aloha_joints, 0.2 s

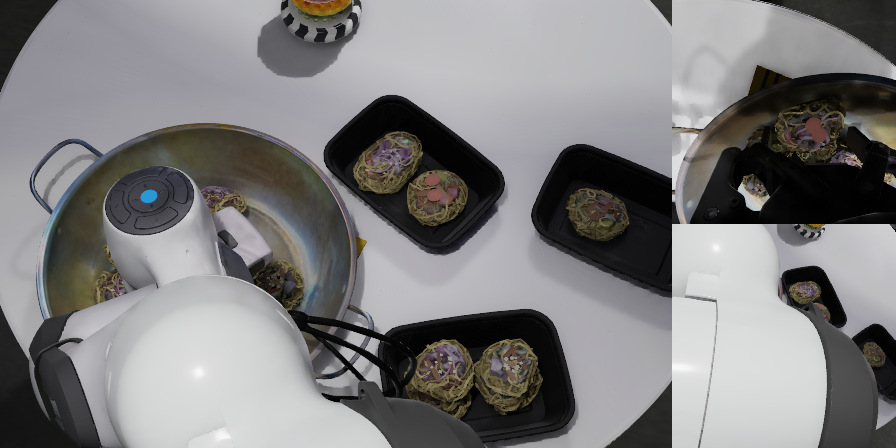R joints -9 28 -2 -124 1 151 28, 551 -104 54, -1 -1 -100, 61 79 -1, 88. Camera 141 -13 1105, 40 -25 -88, -53 -85 0
[-0.148, 0.484, -0.033, -2.165, 0.019, 2.640, 0.483, 1.00]

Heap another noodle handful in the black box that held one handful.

[-0.152, 0.502, -0.028, -2.163, 0.025, 2.660, 0.479, 1.00]
